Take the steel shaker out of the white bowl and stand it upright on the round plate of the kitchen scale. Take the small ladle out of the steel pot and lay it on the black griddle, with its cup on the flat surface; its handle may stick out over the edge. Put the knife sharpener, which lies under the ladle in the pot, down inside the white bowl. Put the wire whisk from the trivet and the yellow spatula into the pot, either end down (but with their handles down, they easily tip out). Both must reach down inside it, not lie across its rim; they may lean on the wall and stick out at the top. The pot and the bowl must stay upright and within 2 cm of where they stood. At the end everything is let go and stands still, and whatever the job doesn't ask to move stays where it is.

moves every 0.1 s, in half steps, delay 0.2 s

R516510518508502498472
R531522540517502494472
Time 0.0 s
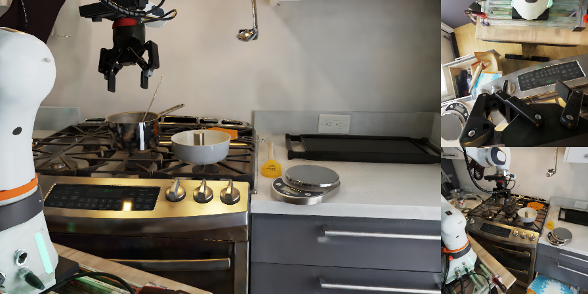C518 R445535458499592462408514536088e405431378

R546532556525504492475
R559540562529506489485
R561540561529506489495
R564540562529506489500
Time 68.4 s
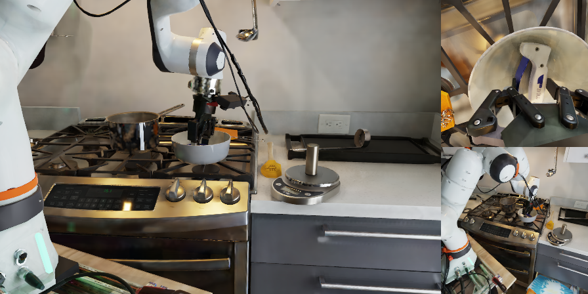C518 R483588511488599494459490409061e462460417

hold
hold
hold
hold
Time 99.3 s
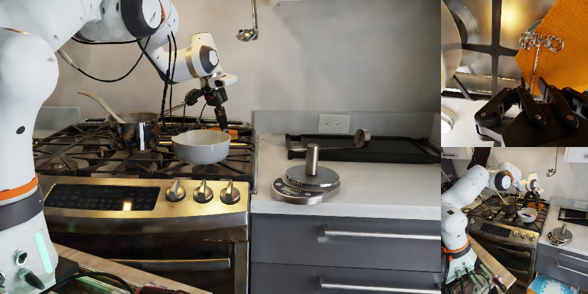C518 R505589560525597500496501600032e441492454

R501500506
R498500504
hold
hold
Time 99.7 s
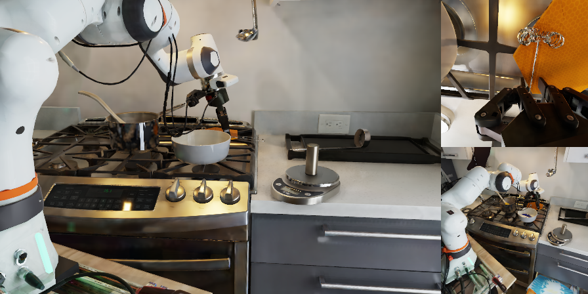C518 R506590561525597501495501600032e442493454

hold
hold
hold
R499498498500500500468
R499498498500500500468
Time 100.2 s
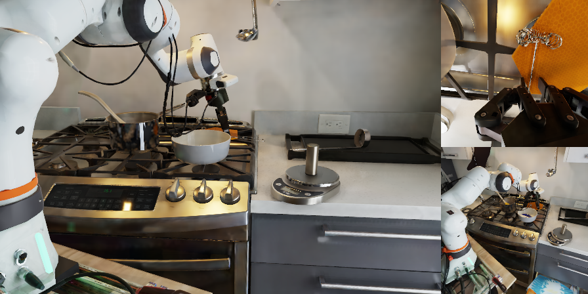C518 R506590561525597501495500600032e442493454

R499500498500500500471
R499500498500500500482
R498500497500500500491
R498500497
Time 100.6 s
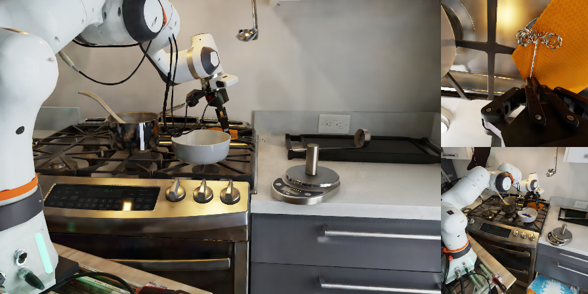C518 R506590561525597501495500600006e442493454

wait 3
R498498497
R498498497
R498498497
R497468495
R493436493
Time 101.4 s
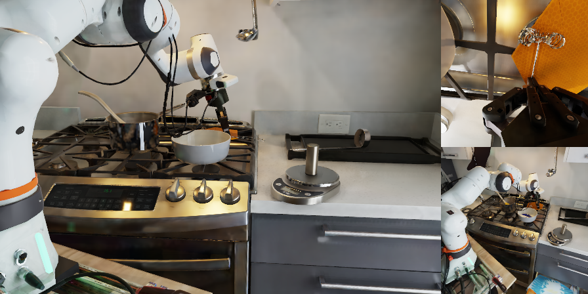C518 R506590561525597502495500600003e442493454

R486400485
R476374477
R477400474
R479436473494502501496
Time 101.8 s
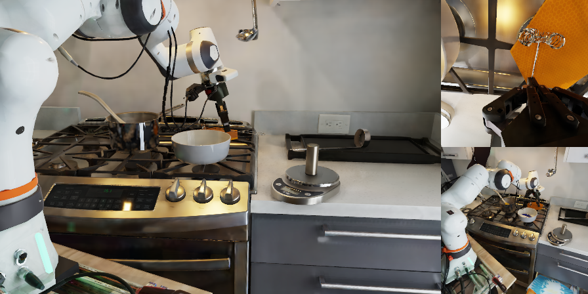C518 R506582562526597503495498600003e441488453

R485474476494500501496
R491498482494500501496
R494504487
R498500492
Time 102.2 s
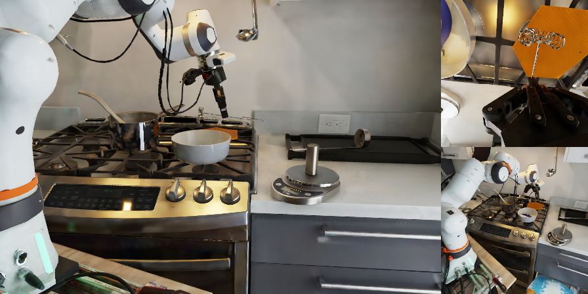C518 R504572560525597503495498600003e440480450

R498496497
R498492497
R499492498
R502494499
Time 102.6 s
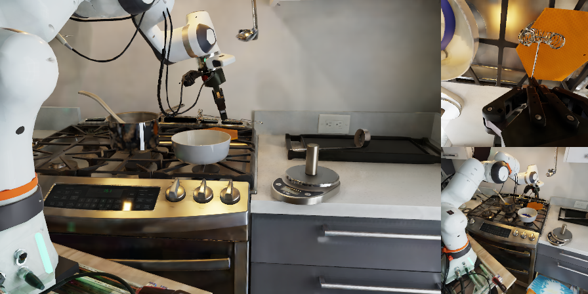C518 R503573559525597502495499600003e440479450

R503496501
hold
R504502502
R504502502
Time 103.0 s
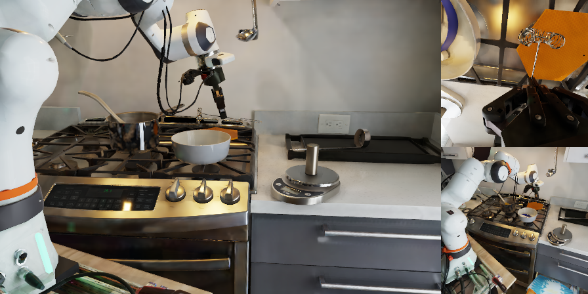C518 R503572558525597501495500600003e439479450

R504502502
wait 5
R473490502502488503496
R446478500502474508496
R448478499504476507496
R429470492506472510496
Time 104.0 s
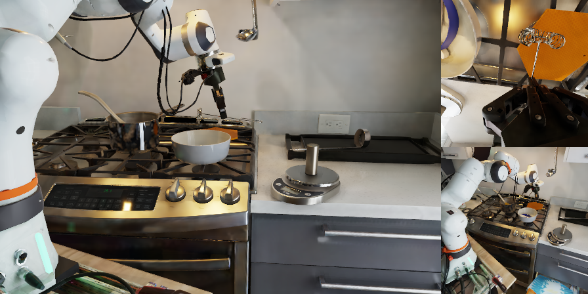C518 R502572559525597501492501600003e439478450

R416464486507466512496
R421468482507468512496
R414464478508464514496
R407462475509460515496
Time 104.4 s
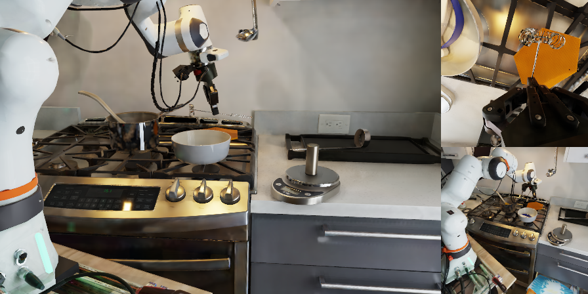C518 R494568560522597506477499597003e437473448

R422468475508466514496
R416466474511464514496
R407464475511458514496
R423472477510466513496
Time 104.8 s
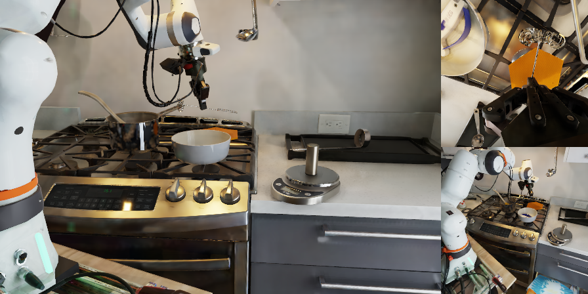C518 R484564560516598511459496591003e436465443

R419468475512464512496
R413466476513458511496
R404462474516452511496
R401460472518450510496
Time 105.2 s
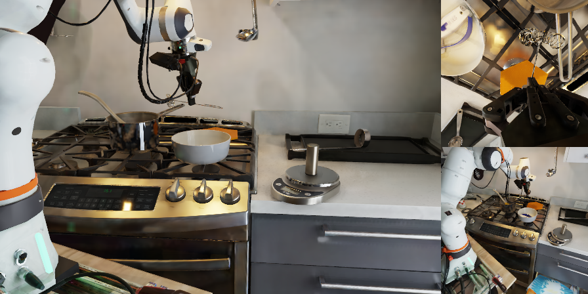C518 R474560559509598517443491581003e435459438

R402458471520448509496
R406460469519448507496
R410462468520448506496
R416464469521450504496
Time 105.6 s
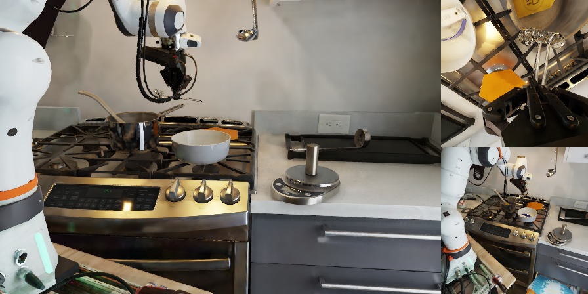C518 R461555559498597525424482562003e435453432

R420466469523450503496
R423470470523450503496
R428472471524450502496
R433472471525452499496
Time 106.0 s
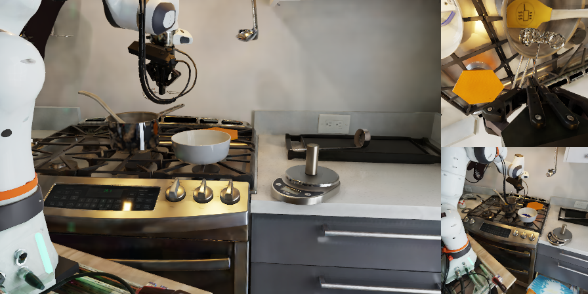C518 R449550557487594532411475537003e434449427

R438474472527452498496
R441476473527452498496
R446480472528454497496
R451482474528454497496e488476465
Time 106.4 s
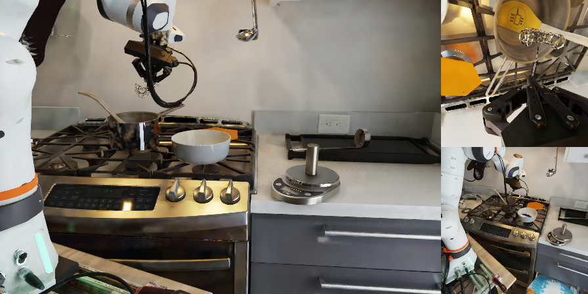C518 R439546556476589538405470509003e435446423

R456486473529456494496e490478469
R458488474531456493496
R463490474533458492496
R468492475533460492496
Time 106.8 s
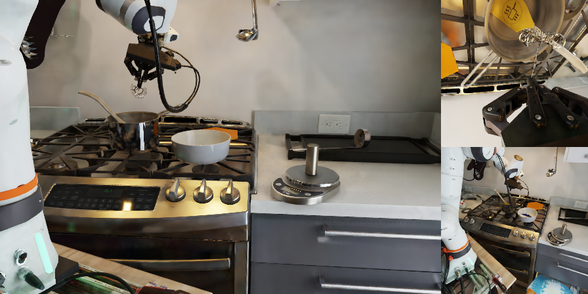C518 R431543555464583543407471480003e436445420

R474496476533460492496
R478502479534460494496
R478508483536460494496
R479516485536460494496
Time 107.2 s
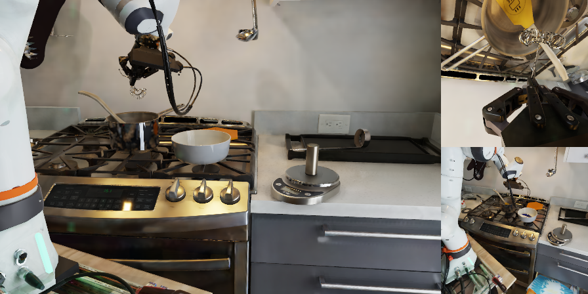C518 R426541553456577546414478454003e439444417

R482532483537462496496
R485548483537464496496
R492570484531474497496
R498586485523484500496
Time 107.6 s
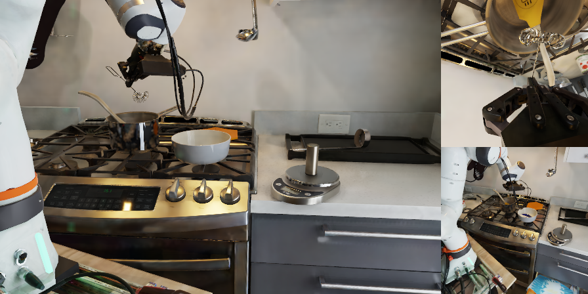C518 R423543551447570548427491433003e445447415

R499586487517492501496
R499578487510498501496
R503566489507500500496
R504556488
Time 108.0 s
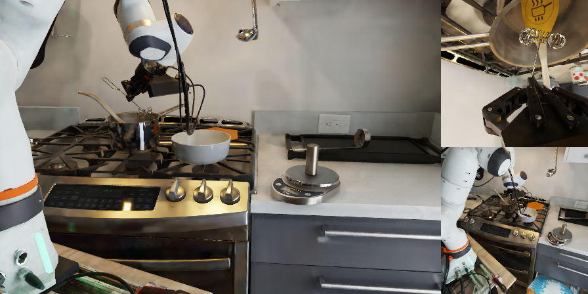C518 R424555548442565549435499424003e456454416

R505548490
R504540491
R504534491500504496496
R502530492499502494496
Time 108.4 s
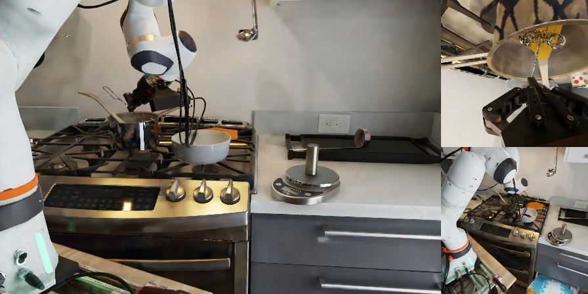C518 R424562548440562550435499424003e461460417

R501528490499502494496
R501528490499502494496
R502530492500502493496
R502528492500502493496
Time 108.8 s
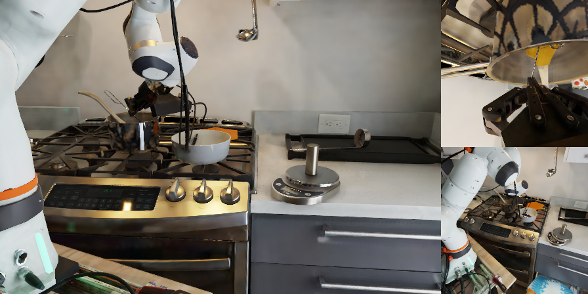C518 R425565547440562550435499424003e463462418

R500524493499502494496
R499518491499502494496
R499512494498502492496
R499510494499502491496
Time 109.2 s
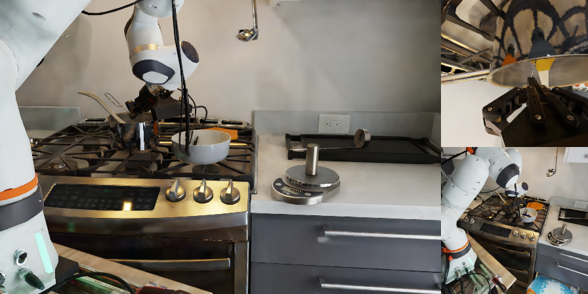C518 R425568547440562551435499424003e464463418

R499510494499502491496
R500510493499502491496
R498508492499500494496
R498504492
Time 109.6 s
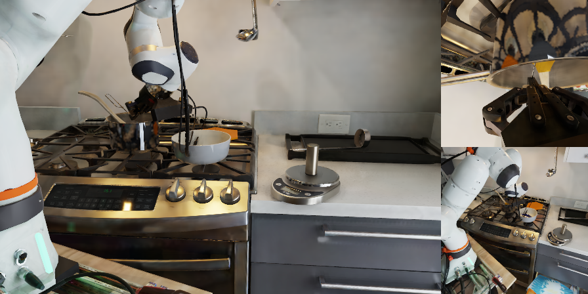C518 R425569547441562551434499425003e464463418

R501500495
R502498496
R502496496
R502496496
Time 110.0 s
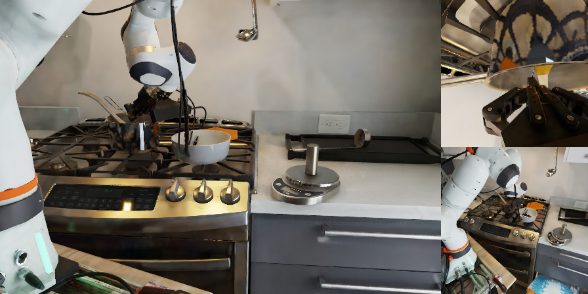C518 R425570546442563551434500424003e464463419

R502496496
R501498497
hold
hold
hold
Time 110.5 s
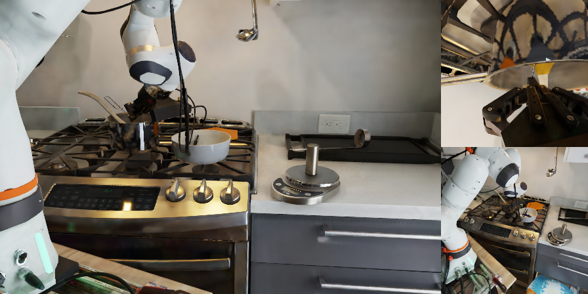C518 R425569546442564551435501424003e464463419

hold
hold
R502500499498502501518
R502500499500500500518
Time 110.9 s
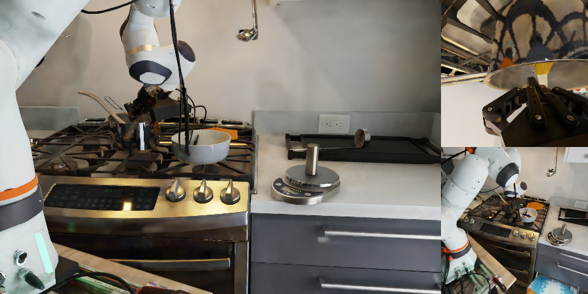C518 R425569546442564551434501424003e464463419

R502500499500500500517
R500500500500500500508
hold
hold
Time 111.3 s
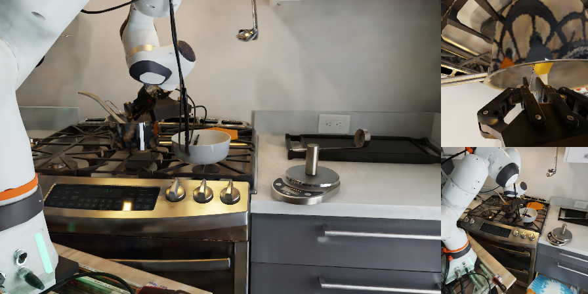C518 R425569546443564551434500425022e464462418

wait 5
R512482488
R522466479
R532432471494500494500
R533402466488500488500
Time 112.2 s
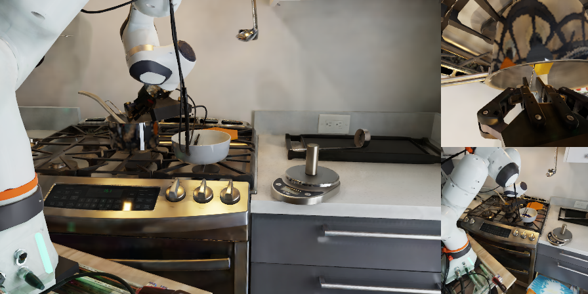C518 R426569546443564551434501425022e463461418

R523386472480500479500
R510384478474498469500
R499390487468498463500
R495394496469498460500
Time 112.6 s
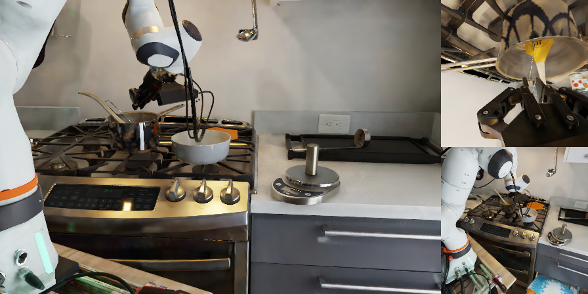C518 R431557543446569548434500425022e456452413

R498398504469500460500
R500400507470502462500
R502430508480502475500
R505460509488500488500
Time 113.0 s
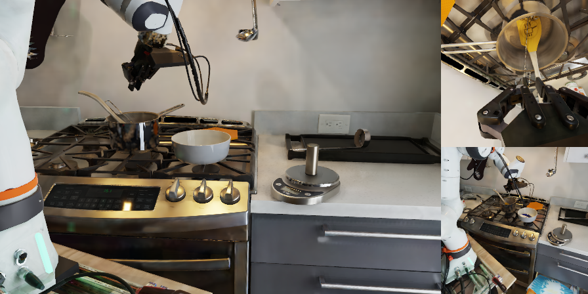C518 R430542541460585534435500424022e437441411

R508490505493500497500
R510506505
R505508509
R499506510
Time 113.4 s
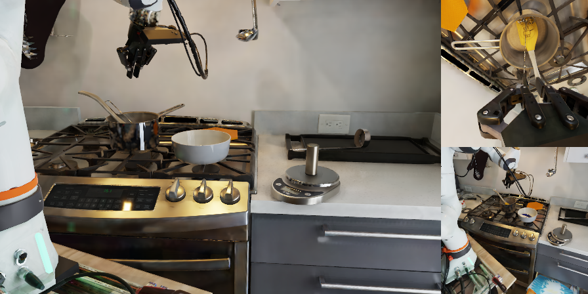C518 R430534541470591529434502425022e429438411

R494502513500496504500
R494502513
R496502512
R499500505
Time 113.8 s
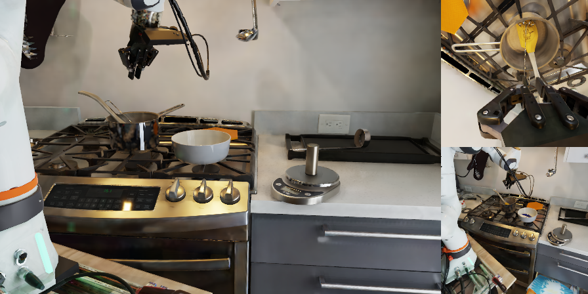C518 R431535541469591528434501425022e430439411

R499500503
hold
hold
hold
